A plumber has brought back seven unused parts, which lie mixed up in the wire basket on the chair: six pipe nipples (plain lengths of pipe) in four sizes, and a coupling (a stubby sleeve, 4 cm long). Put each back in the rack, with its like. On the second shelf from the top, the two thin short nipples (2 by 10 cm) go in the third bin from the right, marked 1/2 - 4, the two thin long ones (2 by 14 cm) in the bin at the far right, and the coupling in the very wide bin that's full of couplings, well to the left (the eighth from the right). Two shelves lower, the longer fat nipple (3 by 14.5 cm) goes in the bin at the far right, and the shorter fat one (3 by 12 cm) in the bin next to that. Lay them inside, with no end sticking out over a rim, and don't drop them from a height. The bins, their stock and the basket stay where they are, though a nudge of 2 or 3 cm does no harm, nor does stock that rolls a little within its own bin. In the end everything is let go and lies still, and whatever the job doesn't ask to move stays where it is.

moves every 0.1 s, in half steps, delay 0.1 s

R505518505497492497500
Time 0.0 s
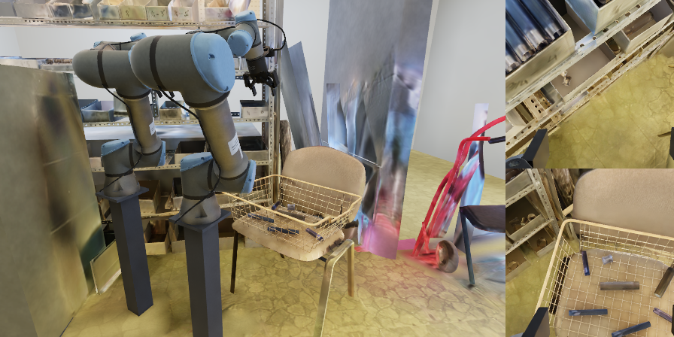C518 R513516545526588541586499449087 L386521622525589538586498448088

R513538509493484496500
R528580522487466489500
R537608530482454486500
R544634536479442483494
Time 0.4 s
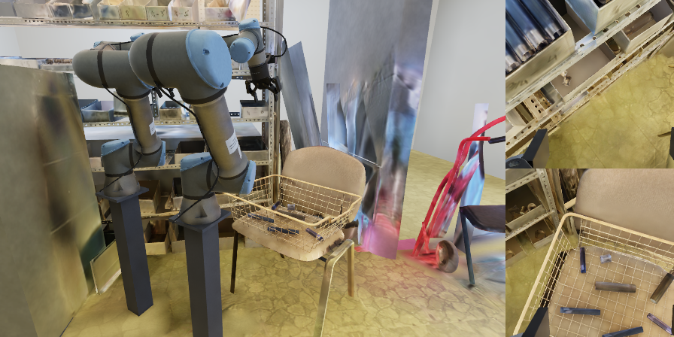C518 R516525547524589540592493461087 L386521622525589538586498448088

R547638538477440483494
R549644537477438483491
R549644539479436483500
R549644537480436485494
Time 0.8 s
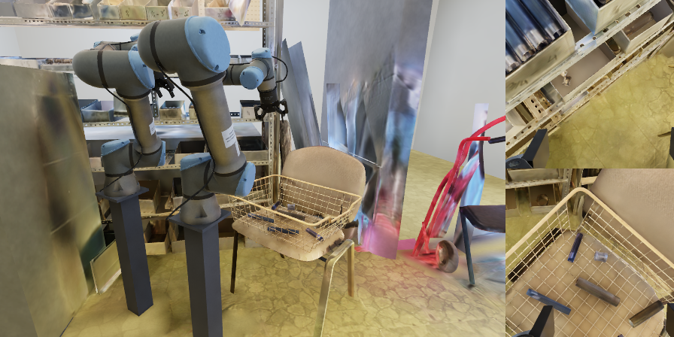C518 R525550554519592535598479500080 L386521622525589538586498448088

R549644537481436484500
R549644537482436486494
R549646537482434486500
R549644539482434488495
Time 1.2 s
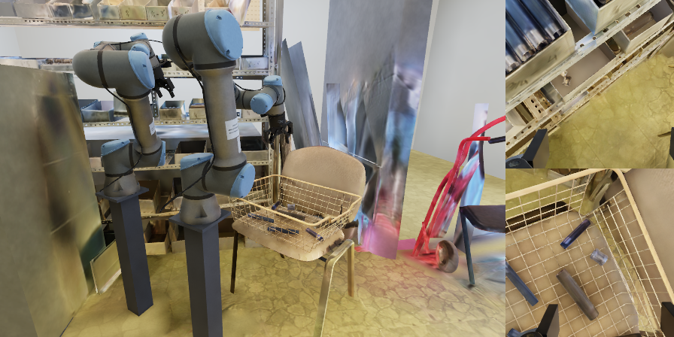C518 R534577561515594531587473542074 L386521622525589538586498448088

R549646537482434488500
R547644538485436489495
R547644538487436491500
R545644538490440492495
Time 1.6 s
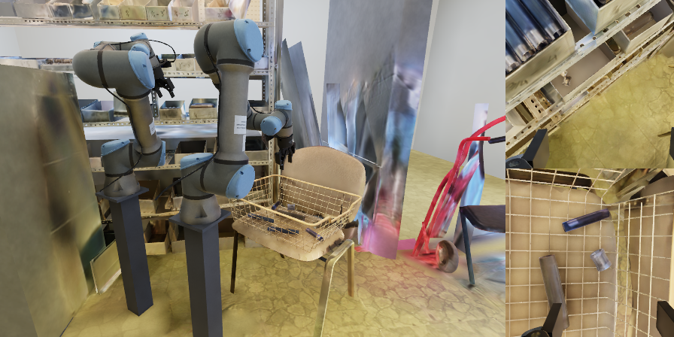C518 R542604568509596526559474576069 L386521622525589538586498448088

R543646539490444492500
R536640536492454494500
R530636536493464496500
R519602526497480497500
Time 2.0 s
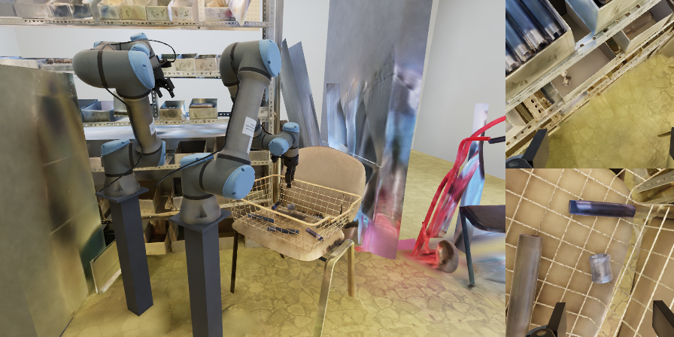C518 R549630575505597523529477593065 L386521622525589538586498448088

R509574518498492499500
R502532508
R501516504
hold
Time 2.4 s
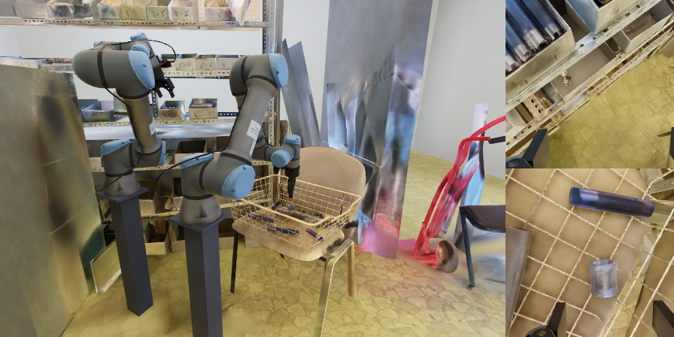C518 R551642578505598521524478595065 L386521622525589538586498448088

hold
R501516506500498500494
R502534510500498500494
R504568517500496500485
R505588521500496500491
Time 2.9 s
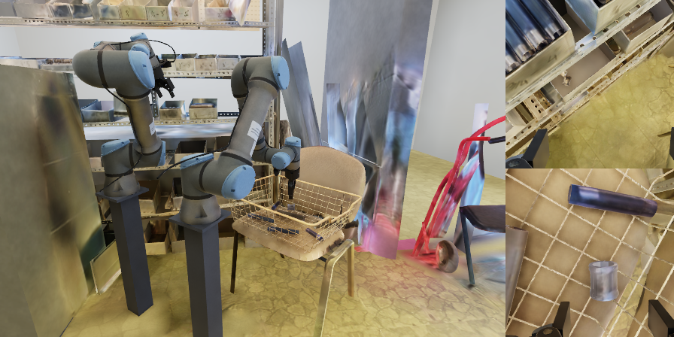C518 R552646579504598522523478595059 L386521622525589538586498448088

R505584521500496500489
R502566516
R501548512
R501542510
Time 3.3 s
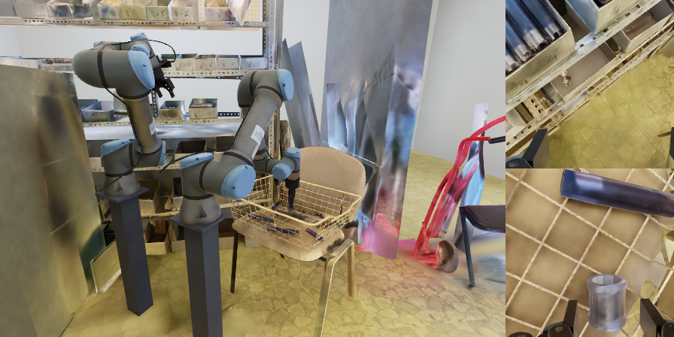C518 R553660582504598522521478595048 L386521622525589538586498448088

R502524508502500500460
R501510504502500500460
R500500502500500500460
R500500498498500500466
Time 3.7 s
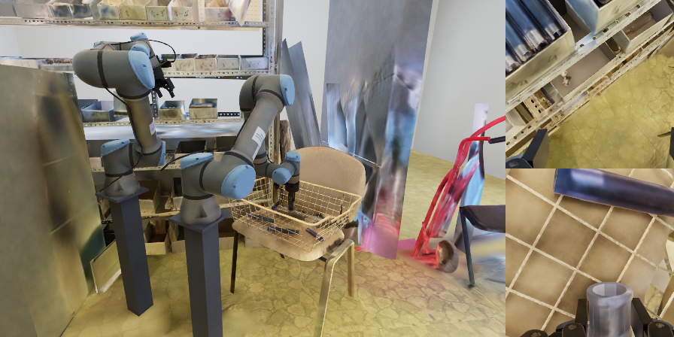C518 R553664583504597522521477595034 L386521622525589538586498448088

R500500500500500500466
R500500500500500500466
hold
hold
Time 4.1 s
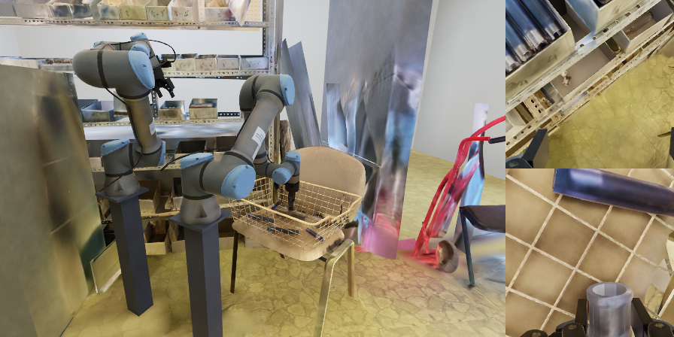C518 R553664583504598522521478595034 L386521622525589538586498448088

hold
hold
R500480498 L518508491501506498500
R499460496 L537518482501510496500
R498412490499504504490 L579538461504522491500
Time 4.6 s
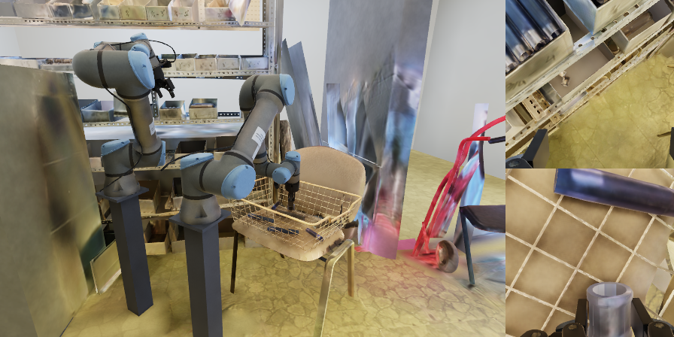C518 R553662583504598522521478595034 L388522622526589537585498447088

R497382486498508509490 L606550448505528486500
R481358488491522523490 L632560433508536482494
R465358492484532533490 L635562432508536482494
R432364507477542541490 L637564432510538481491
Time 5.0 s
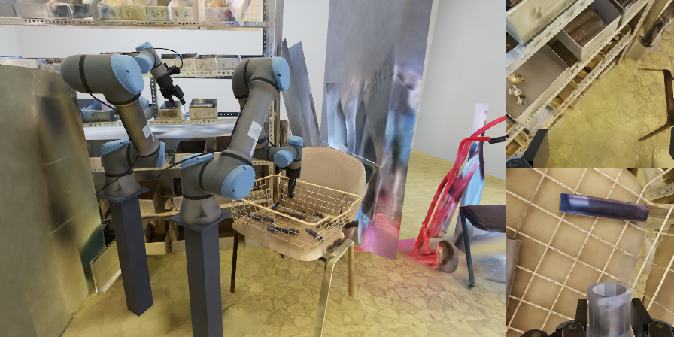C518 R550642581497598518531484594034 L407531612540585534573493432085

R411374516475542541490 L637564432512536481500
R389388526473542540490 L638566434513536480495
R388392529473540538490 L638568436515534480500
R381394528470540535490 L640572444517534479495
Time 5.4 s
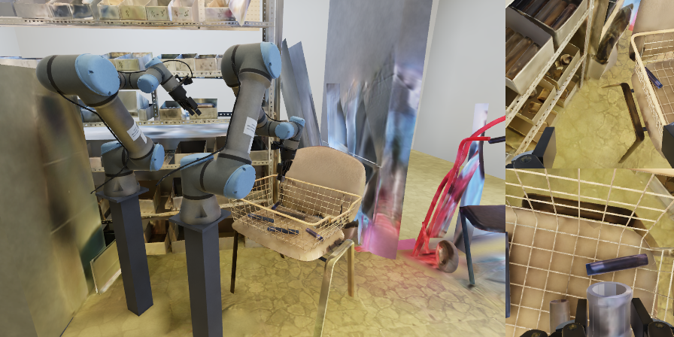C518 R531617584472596504558514580034 L436544599560575529552491415077

R381394528468538535490 L640574450519532479500
R381396528465538532490 L636578467519532479495
R382396530463536532490 L631578479519530479500
R381396528460534531490 L598564496514522484500
